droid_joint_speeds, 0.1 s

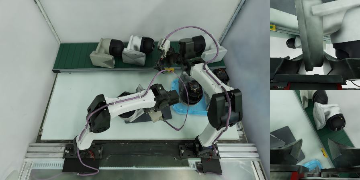R joints 14 98 79 -13 -39 -35, 440 -98 227, 49 78 -40, 87 -43 22, 85. L joints -69 122 110 -83 -36 78, 261 -10 169, 53 26 -81, -51 86 -6, 39. Camera -175 8 951, 51 2 -86, 1 -100 -2

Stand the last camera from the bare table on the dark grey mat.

[0.00, 0.00, 0.00, 0.00, 0.00, 0.00, 0.01, -0.04, 0.07, 0.01, 0.02, 0.00, 0.04, 1.00]
